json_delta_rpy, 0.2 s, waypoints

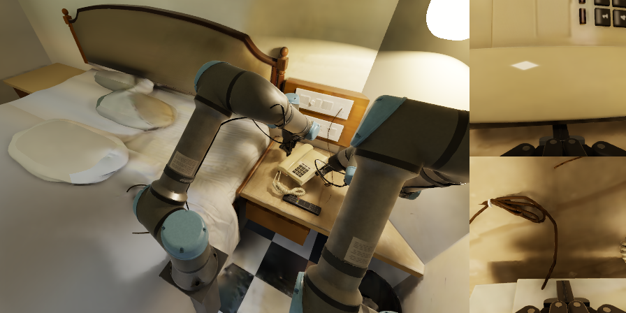R 640 -5 248, 16 46 -87, -94 34 1, 0. L 701 160 248, -6 -16 -99, -94 34 0, 0. Camera -206 -9 1044, 65 35 -68, 47 -88 0

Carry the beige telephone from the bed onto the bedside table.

{"right": {"position": {"x": 0.6, "y": -10.2, "z": -3.7}, "rotation": {"roll": 0.6, "pitch": 0.0, "yaw": 2.7}}, "left": {"position": {"x": 0.2, "y": -15.0, "z": -5.4}, "rotation": {"roll": -0.4, "pitch": 0.0, "yaw": 2.2}}}
